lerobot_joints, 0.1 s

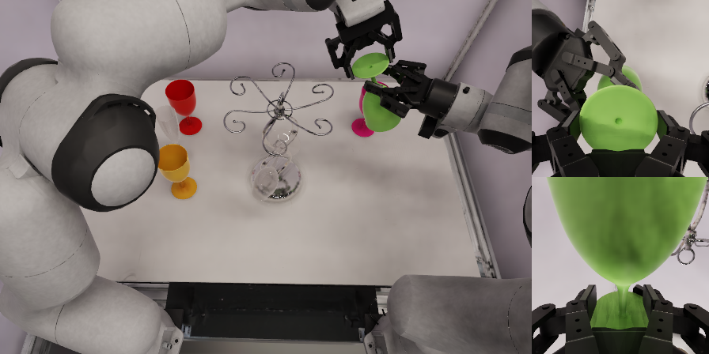R joints -11 -12 -7 -149 95 95 -9, 480 -209 378, 42 91 2, -90 42 -9, 47. L joints -17 16 -26 -88 -15 114 88, 483 -188 408, -9 -41 -91, -20 90 -38, 72. Camera -98 9 947, 50 2 -87, 3 -100 -1
{"right_j1.pos": -11.4, "right_j2.pos": -11.6, "right_j3.pos": -7.2, "right_j4.pos": -149.4, "right_j5.pos": 94.6, "right_j6.pos": 94.8, "right_j7.pos": -8.5, "right_grip.pos": 55, "left_j1.pos": -16.5, "left_j2.pos": 16.3, "left_j3.pos": -26.4, "left_j4.pos": -87.7, "left_j5.pos": -15.2, "left_j6.pos": 113.7, "left_j7.pos": 87.7, "left_grip.pos": 85}

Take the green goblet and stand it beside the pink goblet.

{"right_j1.pos": -11.5, "right_j2.pos": -11.8, "right_j3.pos": -7.3, "right_j4.pos": -149.7, "right_j5.pos": 94.7, "right_j6.pos": 94.8, "right_j7.pos": -8.6, "right_grip.pos": 55, "left_j1.pos": -16.6, "left_j2.pos": 16.7, "left_j3.pos": -26.4, "left_j4.pos": -87.1, "left_j5.pos": -15.2, "left_j6.pos": 113.6, "left_j7.pos": 87.6, "left_grip.pos": 38}
